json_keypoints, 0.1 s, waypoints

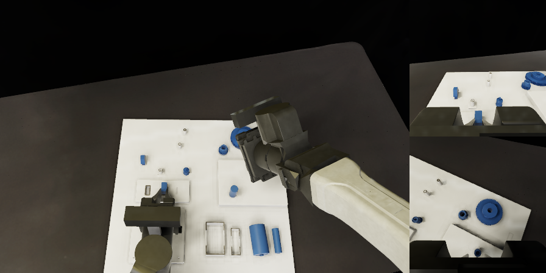R 384 -172 59, 57 11 -81, 20 -98 0, 25. L 379 31 32, 95 -25 -17, -26 -97 0, 10. Camera 141 20 744, 44 -14 -89, -25 -97 3
{"right": {"points": [315.2, -185.9, 156.5, 379.4, -149.9, 59.0, 388.5, -194.3, 59.2]}, "left": {"points": [264.9, 61.5, 51.9, 375.3, 16.6, 31.6, 383.0, 45.3, 31.6]}}

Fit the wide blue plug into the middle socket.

{"right": {"points": [315.8, -185.6, 157.5, 379.1, -149.8, 59.3, 388.3, -194.5, 59.6]}, "left": {"points": [264.7, 61.3, 48.8, 376.7, 21.1, 30.9, 381.9, 40.4, 31.0]}}
